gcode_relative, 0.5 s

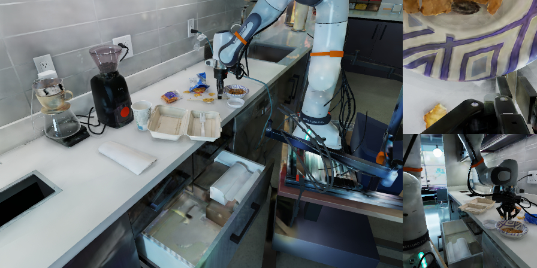R 479 -126 15, 1 -1 -100, -35 94 -1, 9. Camera 173 1139 630, 26 -79 -56, -95 -31 0

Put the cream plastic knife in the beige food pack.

G91 G1 X25.6 Y20.7 Z48.4 A0.1 B0.1 C1.1 S0.0
